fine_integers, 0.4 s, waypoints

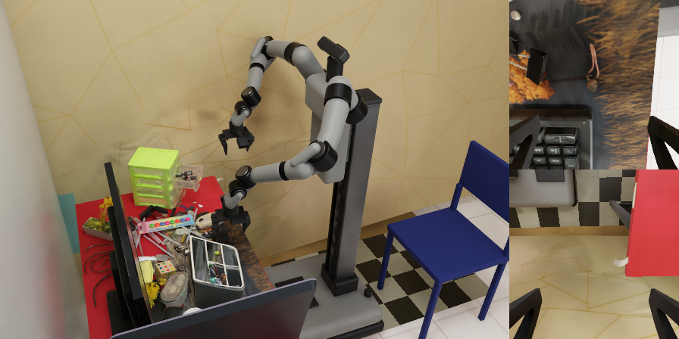R 307 -186 179, 1 -1 -100, 100 -1 1, 89. L 447 162 61, -1 0 -100, -99 14 1, 89. Camera 845 1494 1289, -29 -77 -56, -94 35 0
30701,-18573,17868,22265,21982,-48,8893,44652,16223,6138,20624,-23634,-90,8923

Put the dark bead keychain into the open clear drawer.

30731,-18937,18016,21622,22618,6,8956,44890,16127,5649,20676,-23662,-50,4914
